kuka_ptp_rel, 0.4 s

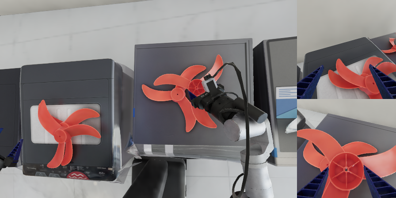R joints -46 -66 26 -74 -99 57 -115, 551 -295 110, 55 50 -66, 52 -83 -20, 77. L joints 42 58 70 -121 123 51 125, 339 422 333, 89 -35 -29, -37 -93 0, 103. Camera 453 -238 894, 6 20 -98, 2 -98 -20

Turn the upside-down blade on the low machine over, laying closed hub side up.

R: PTP_REL {A1 -2.98, A2 0.45, A3 0.39, A4 2.69, A5 -1.49, A6 4.07, A7 4.70}
R: GRIP(35.8)
